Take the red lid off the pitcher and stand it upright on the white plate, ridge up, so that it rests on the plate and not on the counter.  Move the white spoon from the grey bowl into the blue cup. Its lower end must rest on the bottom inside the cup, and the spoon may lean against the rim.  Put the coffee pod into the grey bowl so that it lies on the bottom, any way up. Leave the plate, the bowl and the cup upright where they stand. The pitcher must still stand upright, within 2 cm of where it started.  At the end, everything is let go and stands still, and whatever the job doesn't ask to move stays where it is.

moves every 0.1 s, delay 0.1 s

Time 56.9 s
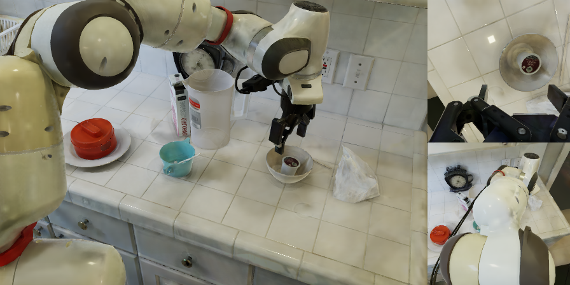C539 R547662443500600500569500572089e453562376

hold
hold
hold
hold
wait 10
done
